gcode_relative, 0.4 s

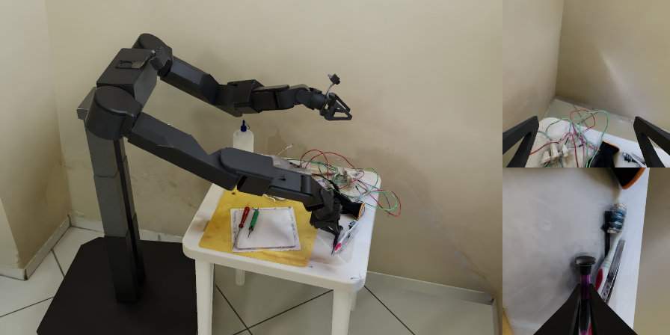R 676 -126 20, 49 7 -87, 86 -19 47, 9. L 693 167 303, 94 -9 -33, 0 -97 26, 99. Camera 550 -1547 1232, -9 82 -56, 99 11 0

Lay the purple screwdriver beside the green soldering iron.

T1 G91 G1 X-13.9 Y0.8 Z26.0 A-0.5 B0.3 C0.2 S0.0
